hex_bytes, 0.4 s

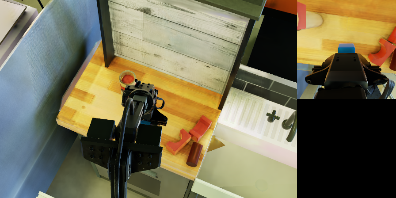R -6 844 366, 1 100 2, 96 0 -27, 29. Camera 912, 0 89 46, 100 0 0

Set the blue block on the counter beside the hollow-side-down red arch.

81D88C9097FD80673AFFF
